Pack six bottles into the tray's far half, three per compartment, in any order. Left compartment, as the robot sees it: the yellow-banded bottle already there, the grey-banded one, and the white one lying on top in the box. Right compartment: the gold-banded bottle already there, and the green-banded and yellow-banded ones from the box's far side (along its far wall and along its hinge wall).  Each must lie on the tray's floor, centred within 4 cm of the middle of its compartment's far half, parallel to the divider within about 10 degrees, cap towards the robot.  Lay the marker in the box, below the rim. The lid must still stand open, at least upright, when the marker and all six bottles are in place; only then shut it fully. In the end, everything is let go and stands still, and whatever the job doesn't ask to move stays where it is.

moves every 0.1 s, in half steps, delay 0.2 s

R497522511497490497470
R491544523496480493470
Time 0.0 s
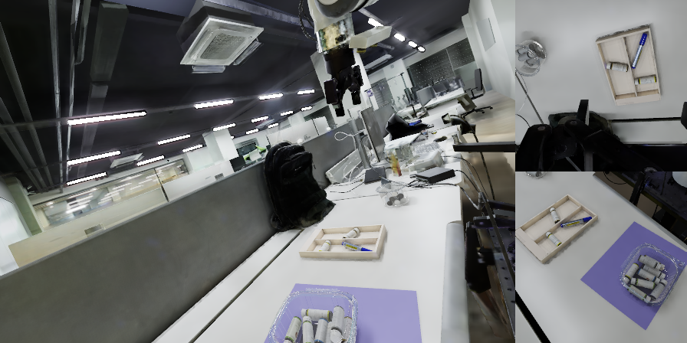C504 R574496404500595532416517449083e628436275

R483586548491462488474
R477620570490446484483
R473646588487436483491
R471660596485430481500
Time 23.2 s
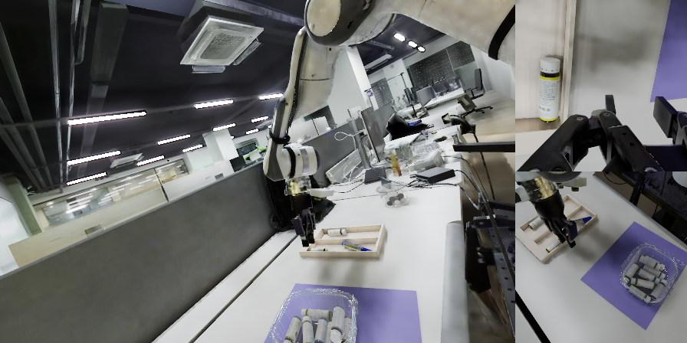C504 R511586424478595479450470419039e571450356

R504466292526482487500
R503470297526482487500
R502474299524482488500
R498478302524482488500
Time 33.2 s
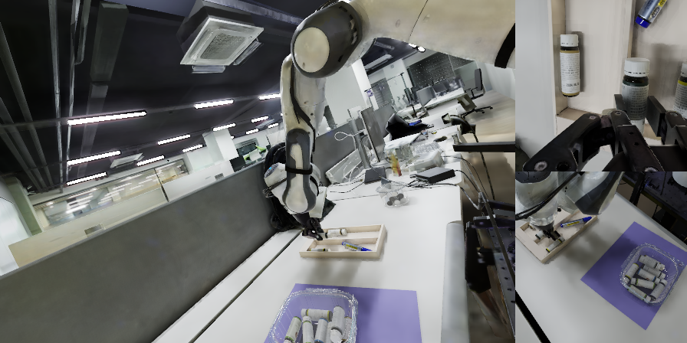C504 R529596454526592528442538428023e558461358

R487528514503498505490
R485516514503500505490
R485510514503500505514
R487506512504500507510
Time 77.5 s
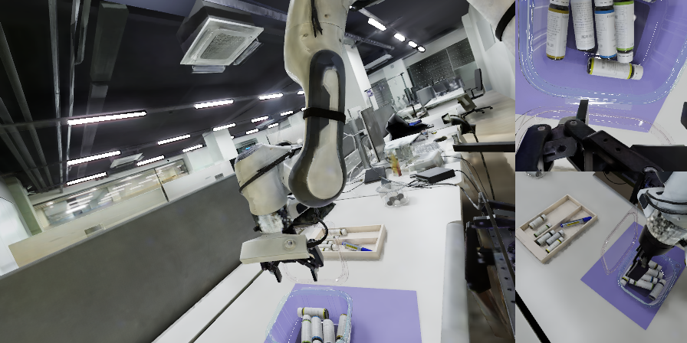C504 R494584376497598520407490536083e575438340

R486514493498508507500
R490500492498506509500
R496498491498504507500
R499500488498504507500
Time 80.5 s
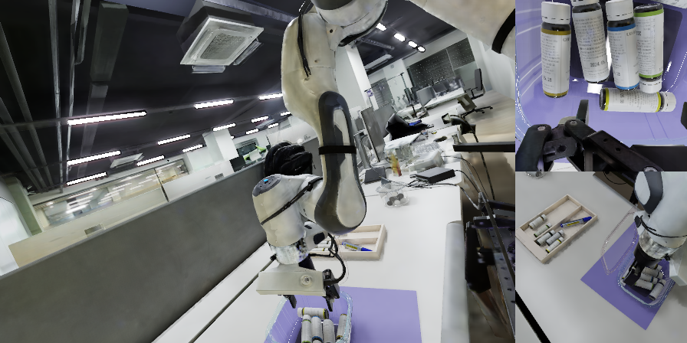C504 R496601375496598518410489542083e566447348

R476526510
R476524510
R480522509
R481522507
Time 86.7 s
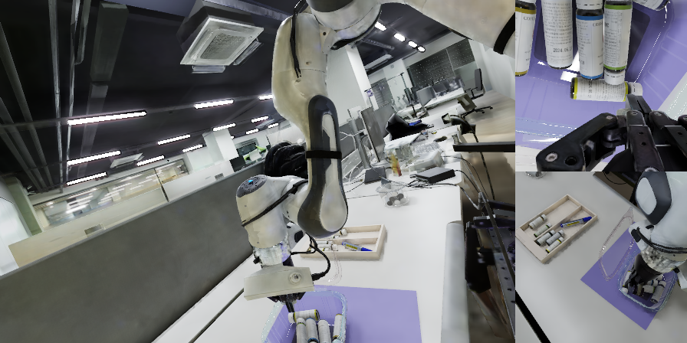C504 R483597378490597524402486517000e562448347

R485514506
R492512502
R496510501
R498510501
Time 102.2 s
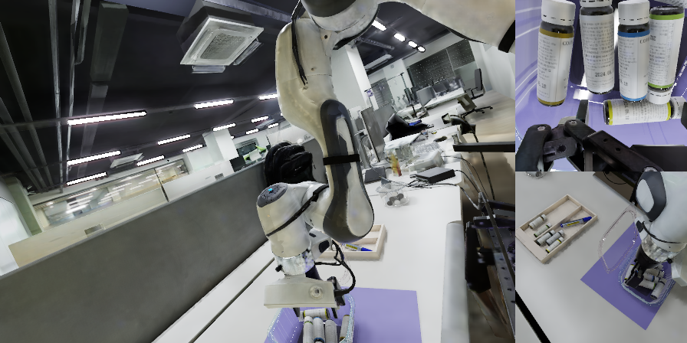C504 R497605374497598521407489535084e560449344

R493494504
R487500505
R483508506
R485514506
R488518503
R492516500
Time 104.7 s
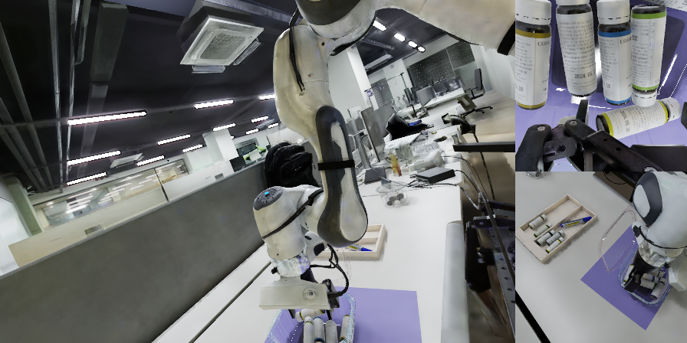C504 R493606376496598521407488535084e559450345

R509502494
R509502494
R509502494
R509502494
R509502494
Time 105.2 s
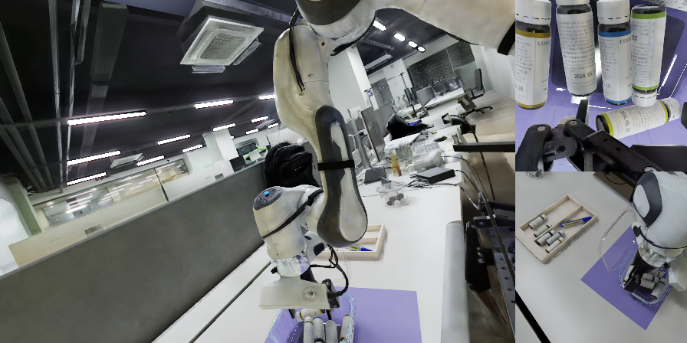C504 R493606376496598520407489535084e559450345

R509502494
R509502494
R509502494
R509502494
R509502494
R509502494
R509502494
R509502494
R509502494
R520494489
R531486486
R533474485
R533462485
R533452485
R528446489
R524448496
R516454500
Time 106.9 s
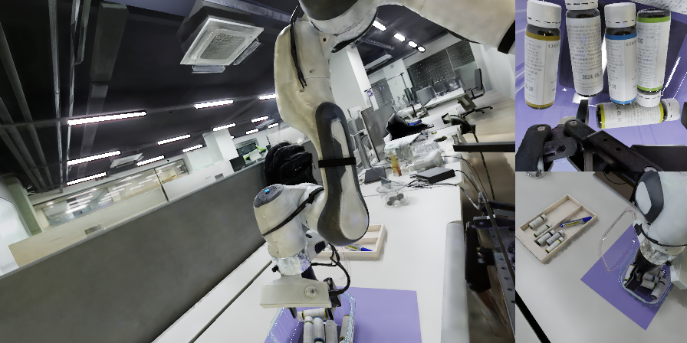C504 R495605374496598519407489535084e560449345

R511472503
R505488505
R505500505
R503510505
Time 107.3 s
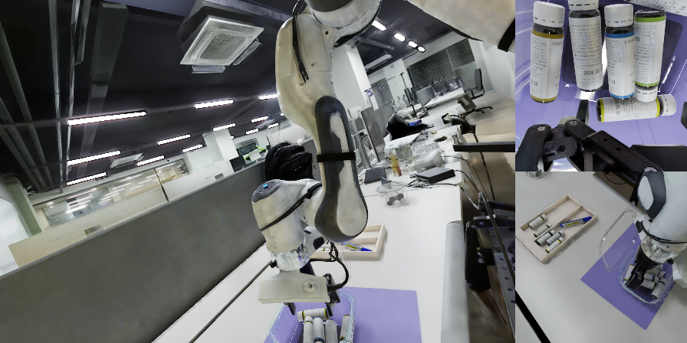C504 R495602374496598519407490535084e561448344

R502508506
R498500509
R496494509
R498490509
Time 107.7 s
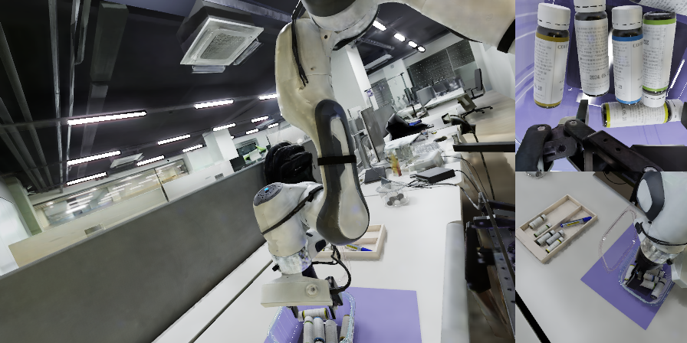C504 R496605373497598518407491536084e560449345

R498488509
R498488509
R500488508
R500490508
R503490505
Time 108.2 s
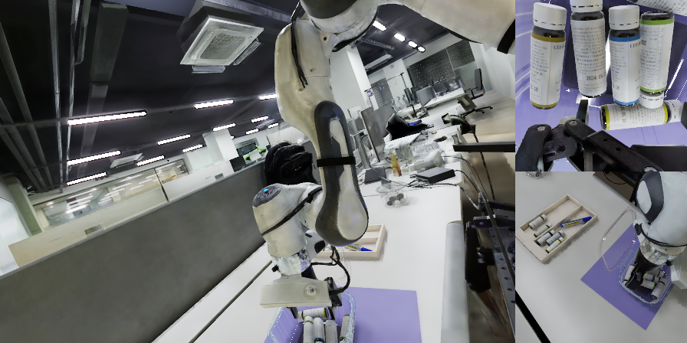C504 R495605374497598518407491535084e560449345

R502492501
R502492499
R502492499
R502494499
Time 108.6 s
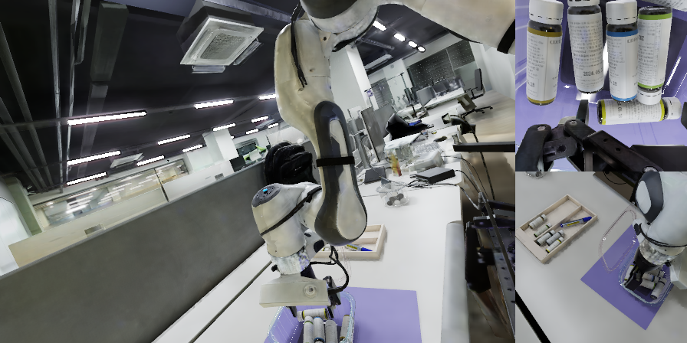C504 R495605375498598519407491535084e560449345

R504494499
R504498499
R505500497
R505500497
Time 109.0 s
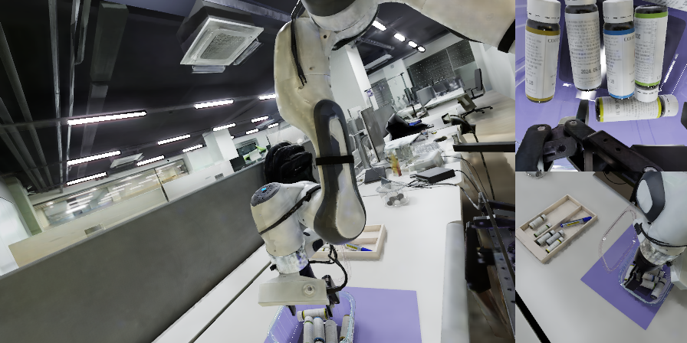C504 R495604375498598520407490535084e560449344

R505500497
R505500497
hold
hold
hold
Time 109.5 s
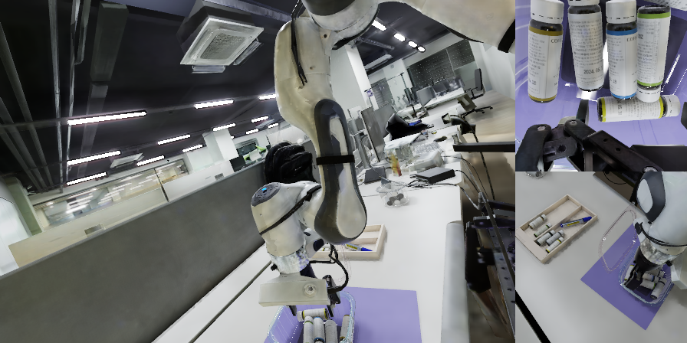C504 R495604375498598520407491535084e560448344

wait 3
R494506502
R491512504
R491514504
R489516505
R488516503
R488516501
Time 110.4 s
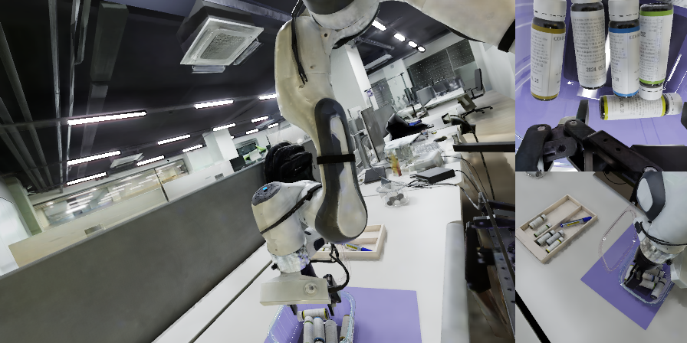C504 R496603375498598520407491536084e560448344

R486516502
R486516502
R486516502
R488514503
R490510503
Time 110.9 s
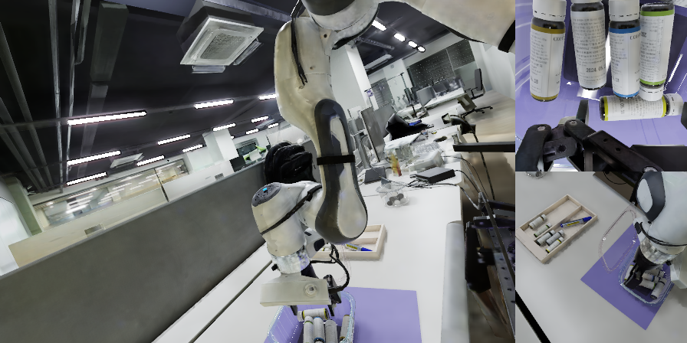C504 R496604375498598520407491536084e560449344

R494506502
R498506501
R501504498
R501504498
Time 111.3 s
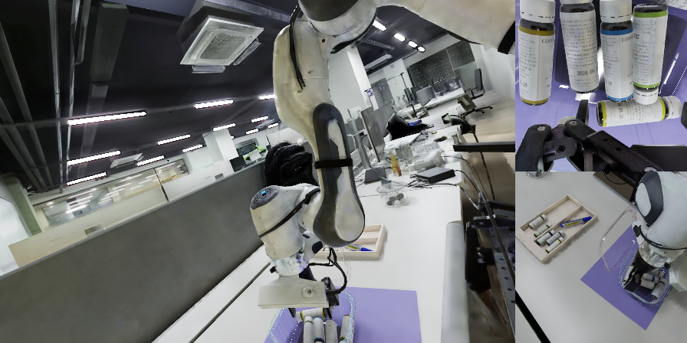C504 R494605376498598520407491535084e559450345

R501504498
R503504497
R503502497
R503502497
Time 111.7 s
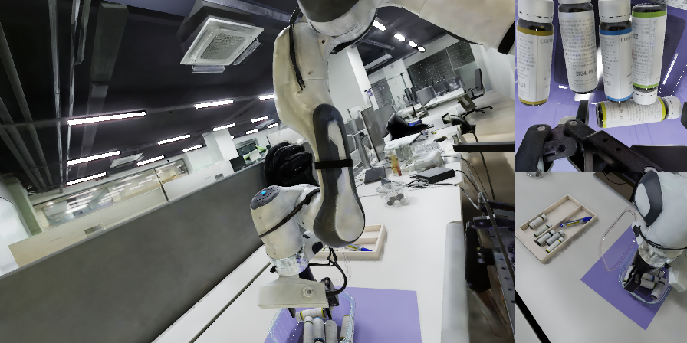C504 R494605375497598520407490535084e559450345

R503502497
R503502497
R503502497
R503484497502498499500
R505466495502496501500
R505466495
R505468497
R501480498
R498494501
R498494501
R498492501
R498492501
R498492501
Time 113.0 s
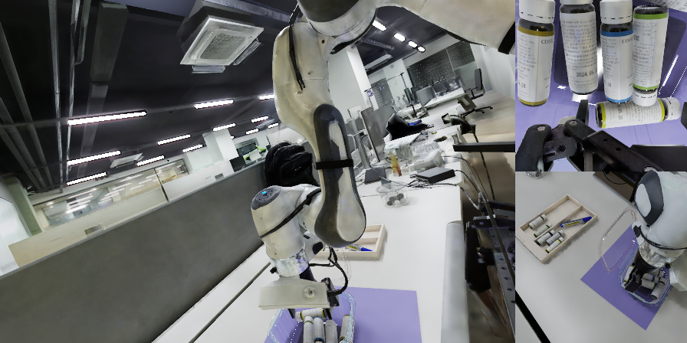C504 R494605375497598521406490534084e559450345

R498492501
R498492501
R498492501
R498492501
R498492501
R498492501
R498492501
R501492502
R501492502
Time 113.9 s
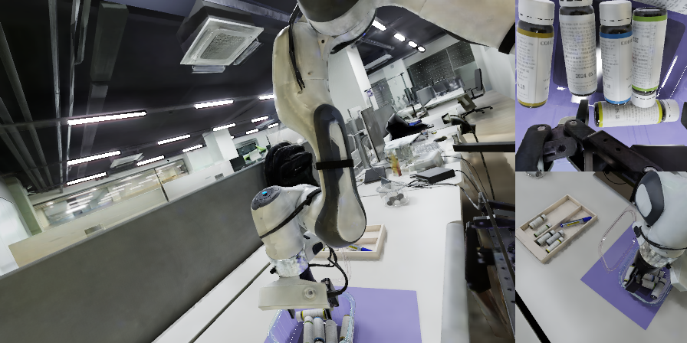C504 R493605375497598521406490534084e558450344

R501492502
R495494505
R489498507
R491500506
R491504506
R491508506
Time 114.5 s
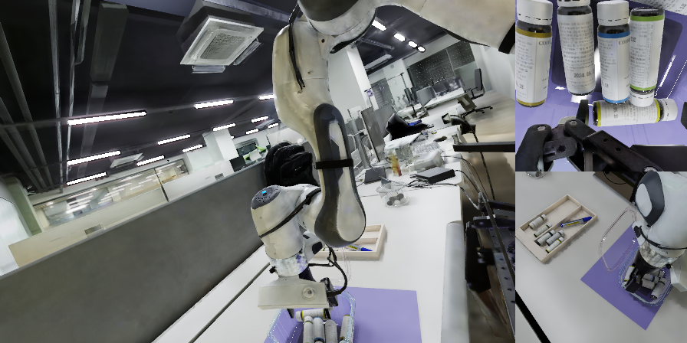C504 R493605375496598521406489534084e558450344

R491512506
R493518504
R493522504
R495520503
R498518501
R496516501
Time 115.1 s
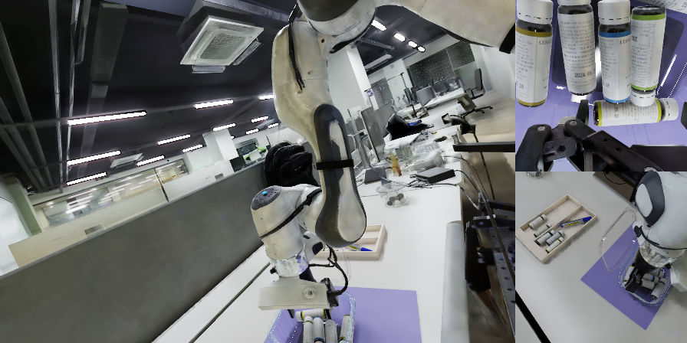C504 R493605375497598521406489534084e558450344

R496516501
R496516501
R496516499
R496516499
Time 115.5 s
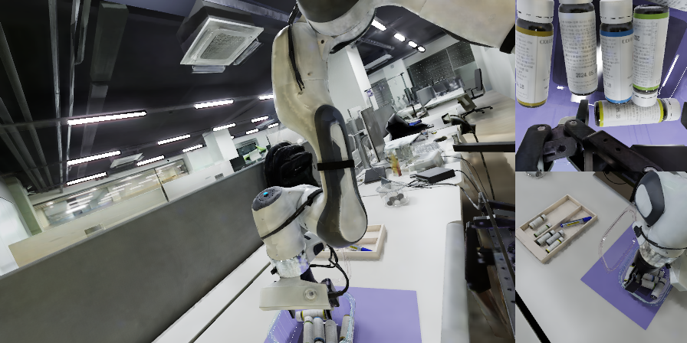C504 R494606376496598522407489534084e558450344

R494516500
R494514500
R494510502
R495506503
R497504503
R497504503
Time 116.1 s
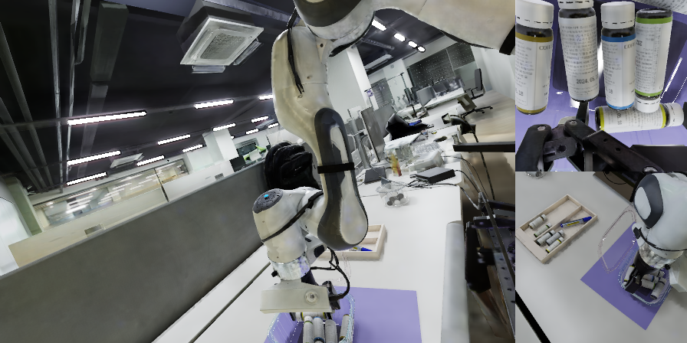C504 R493607375496598521406489534084e557451344

R499504502
hold
hold
hold
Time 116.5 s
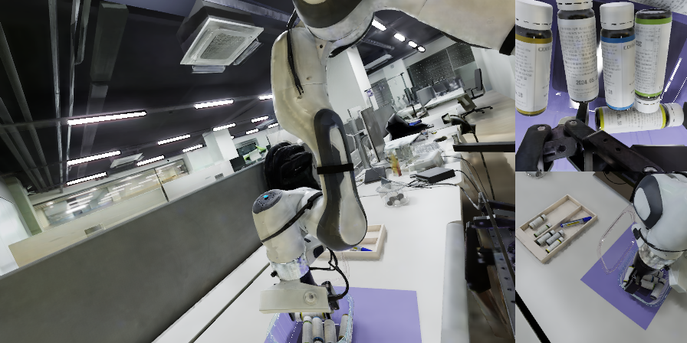C504 R493607376496598521406489534084e557451344

hold
R502502499499500498460
R502502499499500498460
R504502499499500498460
R510506497499500496460
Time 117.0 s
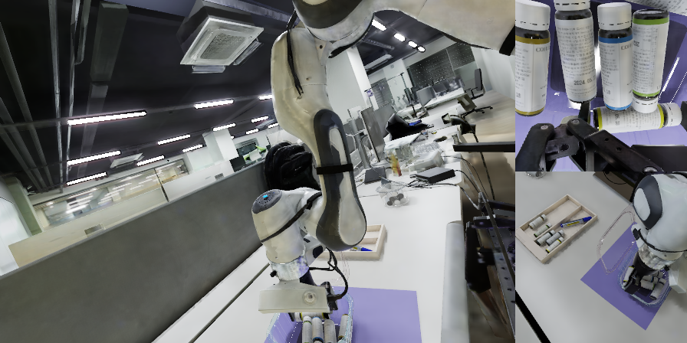C504 R492607376496598521407488534079e557452345

R510506497499500496460
R510506497499500496460
R510506497
R510506497
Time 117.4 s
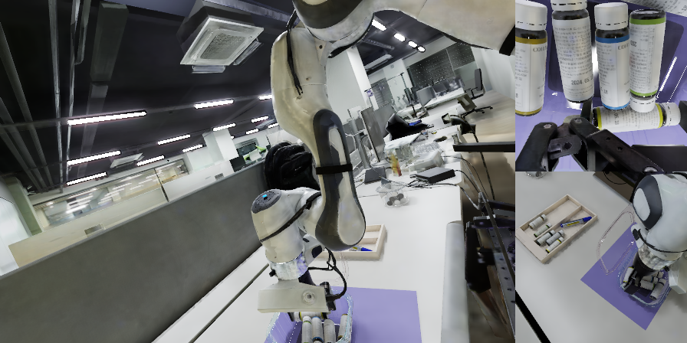C504 R492607376495598521407488534078e557451344

R510504497
R510504497
R522496488
R534488481
R538478478
R539468475
R535450476
R529434478
R522406480
R516384481
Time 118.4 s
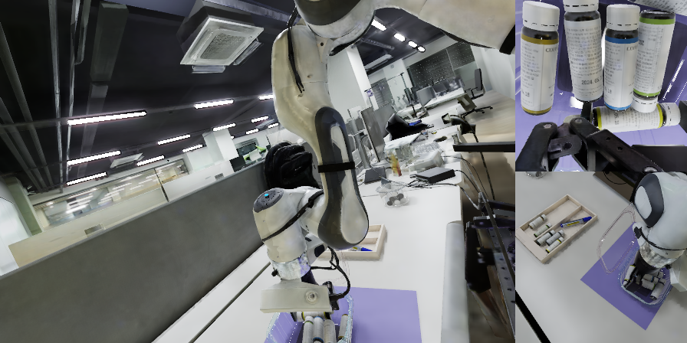C504 R493606375496598521407489534077e558450344

R521342493502488493490
R527312501504478491490
R541284514503468487490
R553272521504462484490
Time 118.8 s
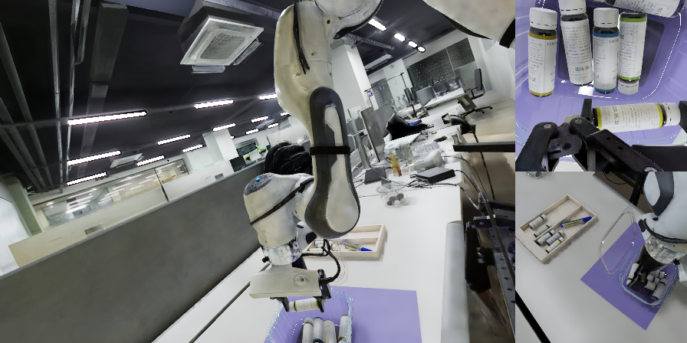C504 R491595373495598519406489532077e565444340

R563272529505456480490
R571278533505450480490
R581302549502440477490
R586320569500430475490
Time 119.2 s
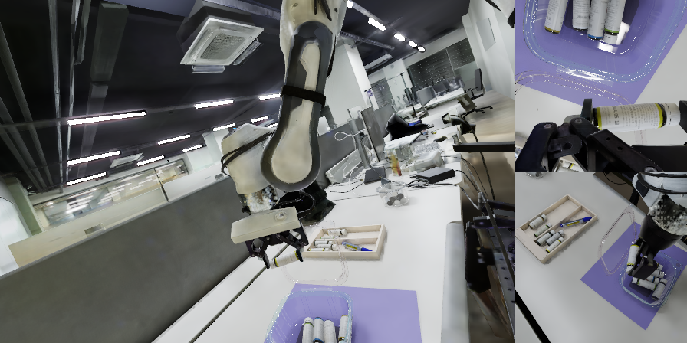C504 R491565379497598519401494515077e579432328

R590378590497420472490
R592428606494412470490
R595498618491400467490
R595546626487388464490
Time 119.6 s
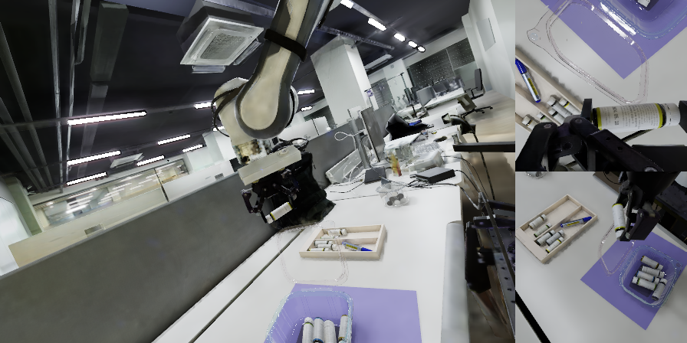C504 R501541392501598522402505481077e589427317

R592582631484382461490
R584600639484376463490
R572608642483376465490
R566610644483376467490
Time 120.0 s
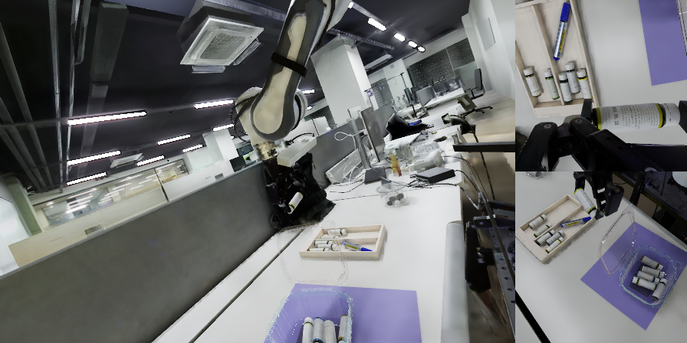C504 R516547411508598518428519433077e588429326

R564612643482376470490
R559610642480378470490
R559612642478378473490
R558612644476380473490
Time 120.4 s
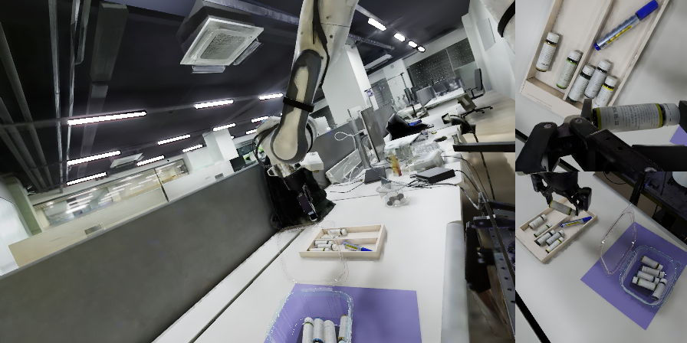C504 R529565431516597516483519403077e583437345

R554610643475382475490
R552608644475386475490
R537586620478404481490
R526566599482424486490
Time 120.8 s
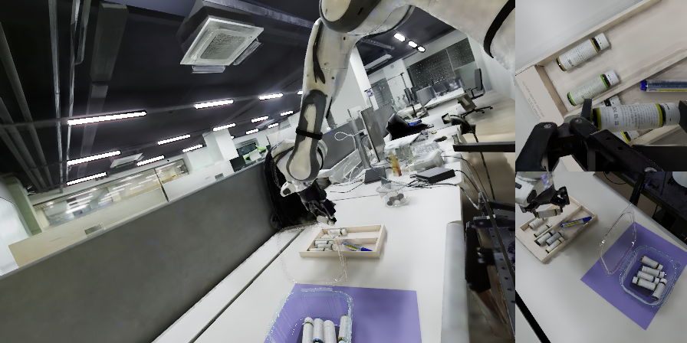C504 R541584450522597515543504410077e582450363

R508530564487452491490
R495498538493472496490
R490478519495486497490
R490466509498492499490
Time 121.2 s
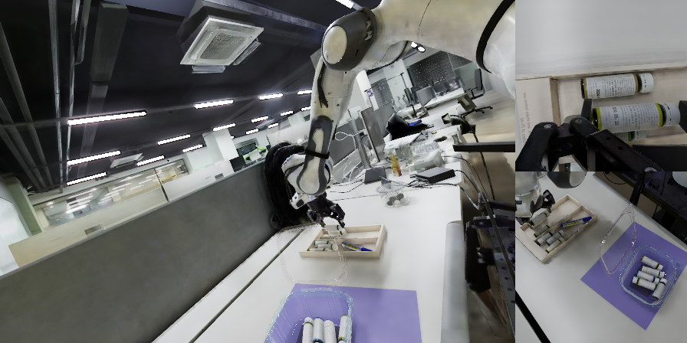C504 R546598463523596515571493430077e583463375

R492466502498494499490
R496468499
R498472499
R503478497
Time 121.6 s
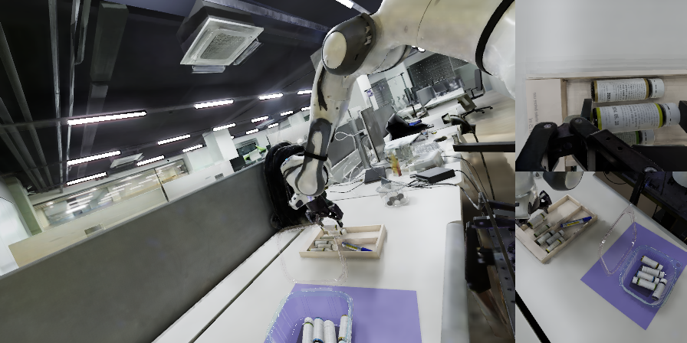C504 R545598465523596515574492433077e582465376

R505484497
R505490495
R504496493
R502502491
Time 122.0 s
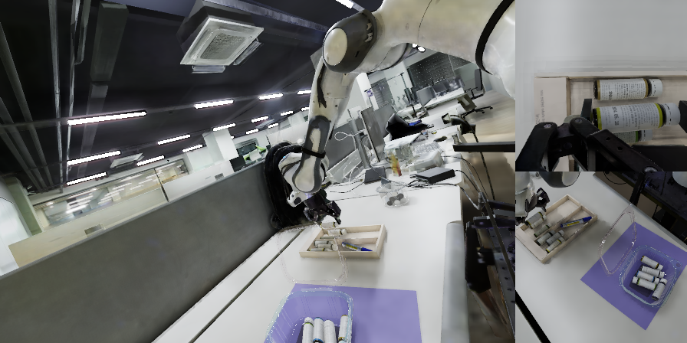C504 R545595466524596515575492434077e583464375

R501504489
R500502492
R501500496
hold
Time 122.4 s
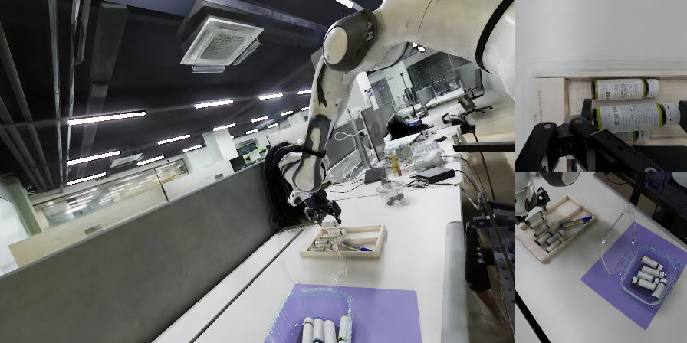C504 R545595465524596514575491434077e583463375

hold
hold
hold
hold
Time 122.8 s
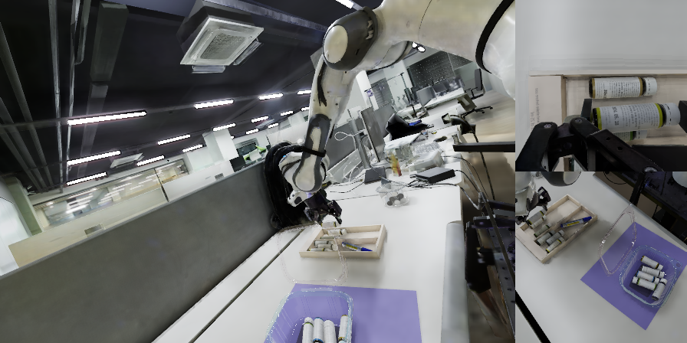C504 R545594465524596514575491434077e583463375

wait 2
R496502501
R496502501
R495522505
R494542508502504501490
R494552508
R494560510
R493556512
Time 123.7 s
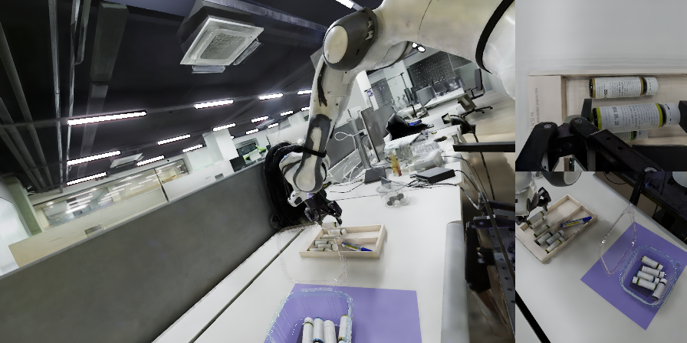C504 R545596465523596514574492434077e583463375

R491548515
R492538517
R490532519
R493526520
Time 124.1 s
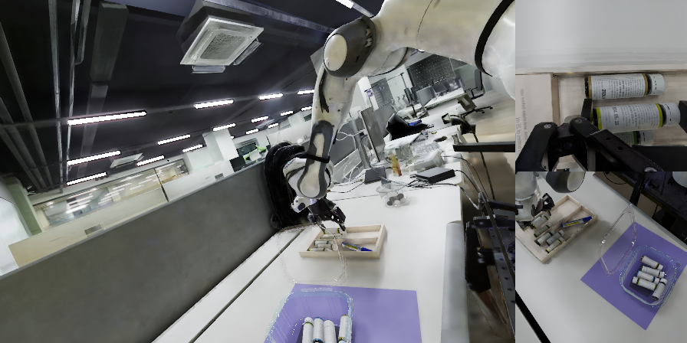C504 R546602463522597513574492433077e583466377

R493524520
R493522520
R493522520
R493520522
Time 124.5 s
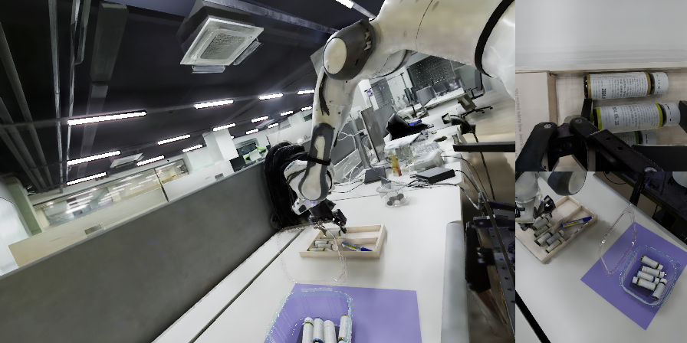C504 R546604463522597512573492433077e583467377

R493518522
R493516522505500497514
R493514522505500497506
R493514522505500497506
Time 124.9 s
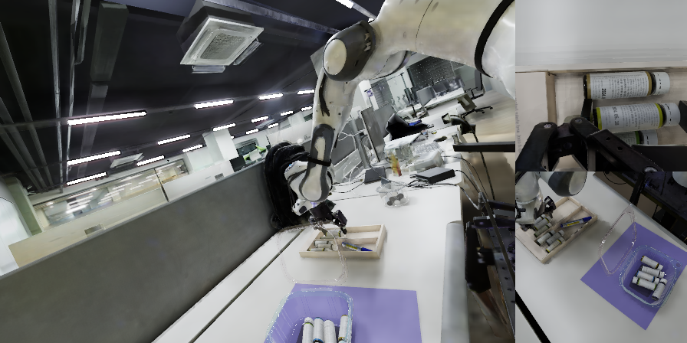C504 R546605463522597512573492432077e582468378

R494514518
R495512512
R498508507
R499504504
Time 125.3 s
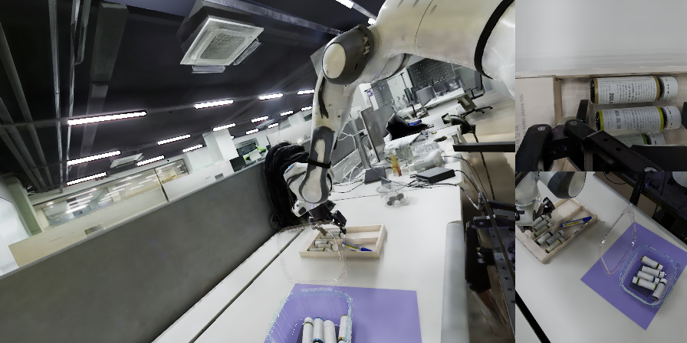C504 R545606465523596514573492432083e581470378

hold
R502496499
R501496498
R503496495
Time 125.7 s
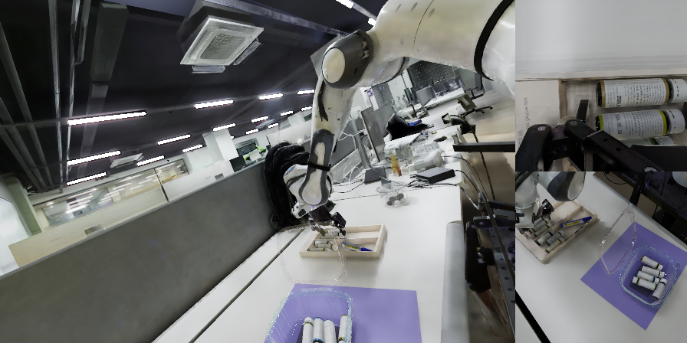C504 R545607466523596515573493432083e581471379

R506484484
R511472472
R513456470
R514442467
R513420463499508502500
R514404459499516504500
R516412436504552514460
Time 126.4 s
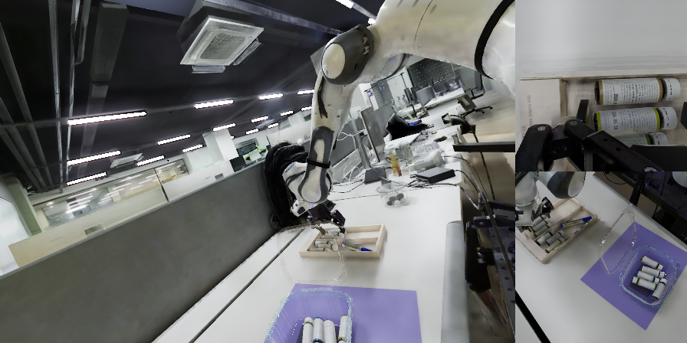C504 R545604466523596516573493432083e581468377

R519426413506584521460
R522448393505608528460
R524466386506618530462
R525474388508624529470
